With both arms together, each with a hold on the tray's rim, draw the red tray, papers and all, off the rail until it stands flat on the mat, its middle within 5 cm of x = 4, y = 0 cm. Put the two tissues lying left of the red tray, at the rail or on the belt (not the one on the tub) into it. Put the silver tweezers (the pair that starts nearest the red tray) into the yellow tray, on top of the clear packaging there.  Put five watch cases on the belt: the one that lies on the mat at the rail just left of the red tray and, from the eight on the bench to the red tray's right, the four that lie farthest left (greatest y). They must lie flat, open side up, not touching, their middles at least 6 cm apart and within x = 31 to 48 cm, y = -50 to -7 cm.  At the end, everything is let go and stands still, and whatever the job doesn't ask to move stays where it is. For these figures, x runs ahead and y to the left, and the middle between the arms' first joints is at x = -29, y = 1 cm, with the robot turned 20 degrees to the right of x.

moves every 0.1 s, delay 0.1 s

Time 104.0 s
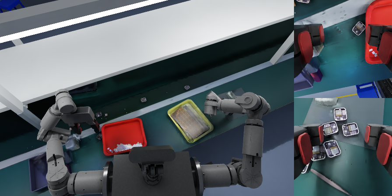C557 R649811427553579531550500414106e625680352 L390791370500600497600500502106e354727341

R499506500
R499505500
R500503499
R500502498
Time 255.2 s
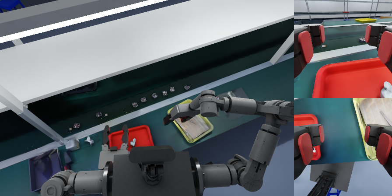C557 R539773380479596516596517522106e629669343 L437788374494513599600505505106e396764216

L354568467488471498500e483481488
L410539475493481499500e490488493
L445518482497488500500e495493496
L472510490498494499500e496496498
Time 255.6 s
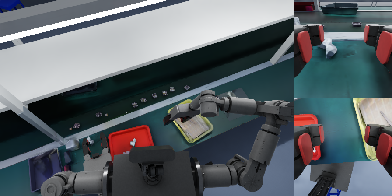C557 R539773380479596516596517522106e629669343 L396807363466525591594504534106e391759212

L489503496
hold
hold
hold
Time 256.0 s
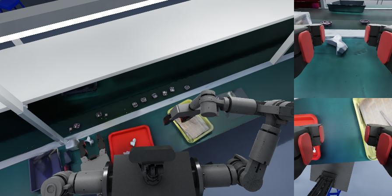C557 R539773380479596516596517522106e629669343 L390809360463526589593504537106e391758212

hold
L499506500e497502502
L496516500e495506506
L494518500e494506506
L496508500e497503503
L499501501
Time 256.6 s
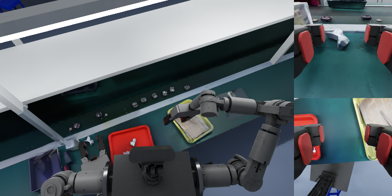C557 R539773380479596516596517522106e629669343 L389814360463527589593504537106e389760214

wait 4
L500501499
L500502499
L500502500501501501500
L500503500
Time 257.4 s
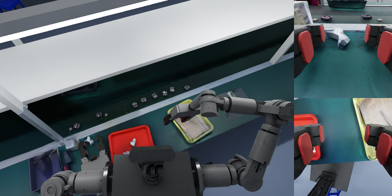C557 R539773380479596516596517522106e629669343 L389815360463527589593504537106e389760214

L500502500
L500502500
L500502500
L500502500
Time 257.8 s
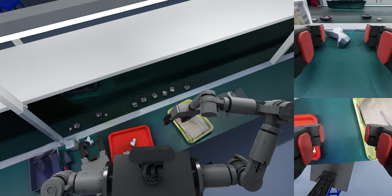C557 R539773380479596516596517522106e629669343 L389815360464526590593505536106e388761215

L500503499e495505505
L500500500
L500500500
hold
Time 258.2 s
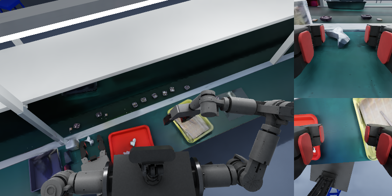C557 R539773380479596516596517522106e629669343 L389815361464525590593505536106e386762216

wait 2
L500500499500500500495
L500499498500500500495
L500500498500500500489
L500500499500500500489
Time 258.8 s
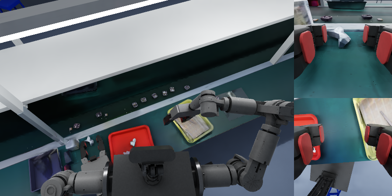C557 R539773380479596516596517522106e629669343 L389815360463525590593505536086e386761216

L500500499500500500489
L500500500500500500489
L500500500500500500489e495503504
L500501500500500500489e494504504
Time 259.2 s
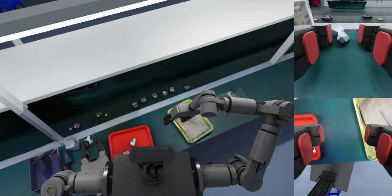C557 R539773380479596516596517522106e629669343 L389815360463525590593505537053e386761216

L501502500500500500489
L500501500500500500489
L500501500500500499492
L500500500500500500489
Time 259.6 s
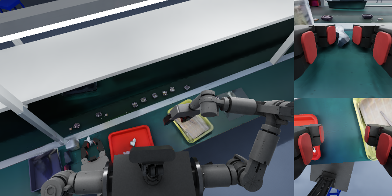C557 R539773380479596516596517522106e629669343 L389816360463525590593505537031e385762216

L500500500500500500495
L500500500500500500496
L499496499
L500492500
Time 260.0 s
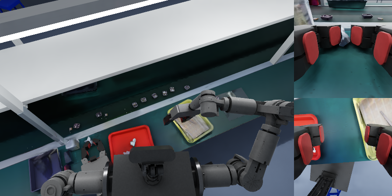C557 R539773380479596516596517522106e629669343 L389816360464525590593504537004e385762216

L499488501502500501505
L498485503504500501500e493504505
L501480505505501502500e492505507
L504478506505501502500
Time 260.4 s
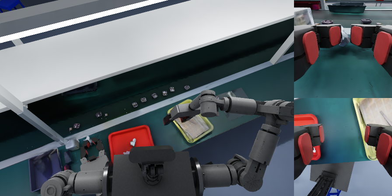C557 R539773380479596516596517522106e629669343 L389811360463522590593505536004e383762217

L509478507505503502500
L513479508505504502500
L519478509506505501500
L523478510506506501500
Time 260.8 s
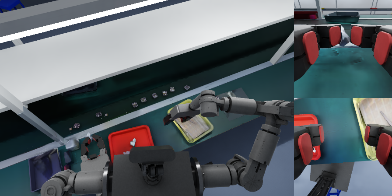C557 R539773380479596516596517522106e629669343 L393802364467514593594505532004e381763219

L517485507504505501500
L510493503501503501500e491504508
L507496501e493505507
L506497501501501500500
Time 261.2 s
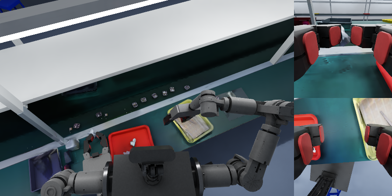C557 R539773380479596516596517522106e629669343 L400796366473509596596505527004e378765221

L505497502502502500500
L504497502
L504497501
L504497501500501500500
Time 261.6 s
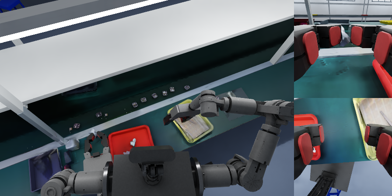C557 R539773380479596516596517522106e629669343 L401795367475508596597505525004e377766223

L504498501
L503498501501501500500
L503498500e494503506
L503498500e494503506
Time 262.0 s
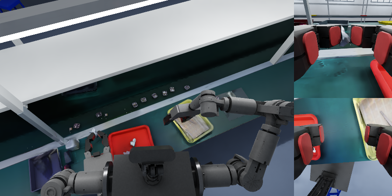C557 R539773380479596516596517522106e629669343 L403794368476507597597504524004e377766223

L503498501500501501500
L502499501
L502499501
L502499501501501500500
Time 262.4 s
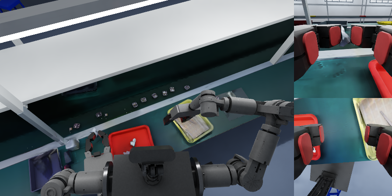C557 R539773380479596516596517522106e629669343 L404793368477507597597505523004e375767224

L502499500
L502499500
L502498501
L502498501
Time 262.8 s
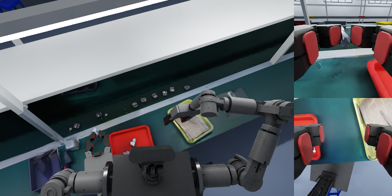C557 R539773380479596516596517522106e629669343 L405793368478506597597505522004e375767225

L502499500
L502499500501501500500
L502499501
hold
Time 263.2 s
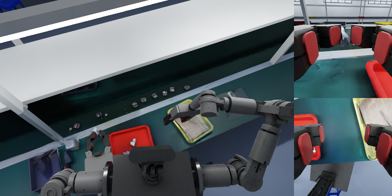C557 R539773380479596516596517522106e629669343 L406793368478506597598505522003e375768225

hold
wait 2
L530513495494508501500e492496500
L597540475483527502500e476490502
L645553444477542501500e466485505
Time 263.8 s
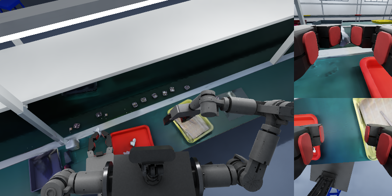C557 R539773380479596516596517522106e629669343 L417797367488512599599507511003e373767225

L592532456486527500500e478490504
L552515466493515500500e489495503
L527506481496508500500e494497502
L510502493498503500500
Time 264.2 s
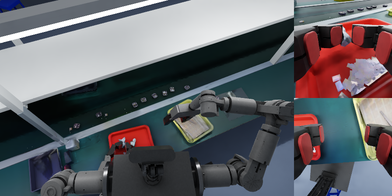C557 R539773380479596516596517522106e629669343 L454809351524531592596505473003e364764226

hold
hold
hold
hold
L500499500500500500540
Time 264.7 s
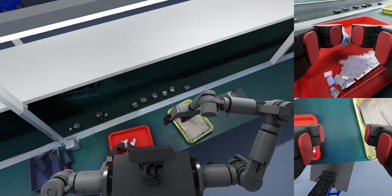C557 R539773380479596516596517522106e629669343 L455809350526532591596504472003e364763226

L500498500500500500540
L502488503503501499540
L503477506506501498540e504492489
L503469508508500497540e507490486
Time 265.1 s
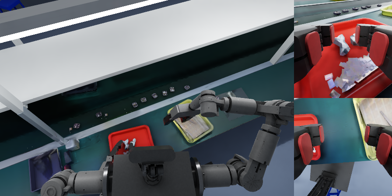C557 R539773380479596516596517522106e629669343 L455806351526529592596505471074e364763226

L504466507509500497528
L503463507509500497508
L502461506509500497500e501499498
L501478503505500498500e502497496
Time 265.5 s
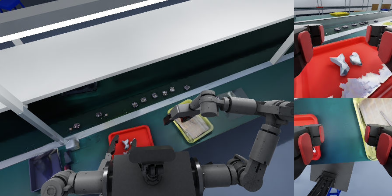C557 R539773380479596516596517522106e629669343 L457791355527515595596505472106e365762224

L500494501
hold
hold
hold
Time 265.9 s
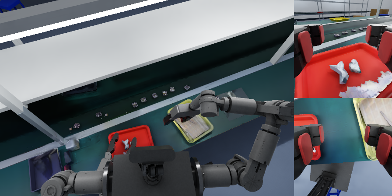C557 R539773380479596516596517522106e629669343 L457787355527512595596505472106e365761224

hold
hold
hold
hold
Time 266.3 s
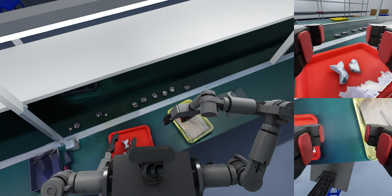C557 R539773380479596516596517522106e629669343 L457787355527512595596504472106e365761223

hold
hold
hold
hold
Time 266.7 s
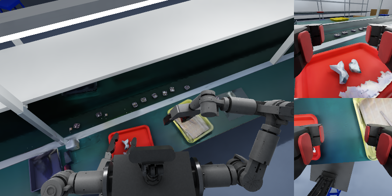C557 R539773380479596516596517522106e629669343 L457787355527512595596504472106e365761223

hold
hold
hold
hold
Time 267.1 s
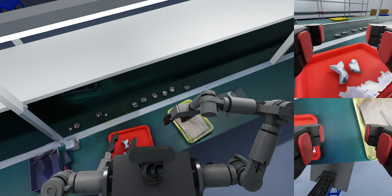C557 R539773380479596516596517522106e629669343 L457787355527512595596504472106e365761223

done
